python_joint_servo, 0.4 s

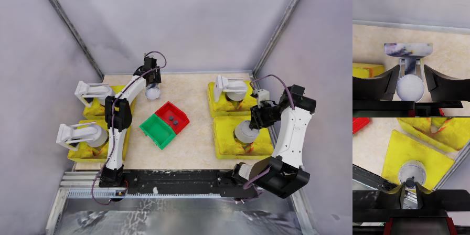R joints -29 73 77 -80 -26 -49, 215 -364 209, 39 29 -87, 41 -90 -11, 30. L joints -18 138 123 -29 -19 -15, 603 159 106, 76 9 -65, 10 -99 -3, 68. Camera -111 -23 857, 49 3 -87, 0 -100 -3
right.servo_j([-0.500, 1.267, 1.335, -1.399, -0.454, -0.847])
right.gripper.move(0.030)
left.servo_j([-0.309, 2.401, 2.151, -0.499, -0.323, -0.258])
left.gripper.move(0.068)

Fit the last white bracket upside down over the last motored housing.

right.servo_j([-0.490, 1.232, 1.275, -1.337, -0.438, -0.848])
right.gripper.move(0.000)
left.servo_j([-0.295, 2.365, 1.978, -0.323, -0.286, -0.245])
left.gripper.move(0.067)
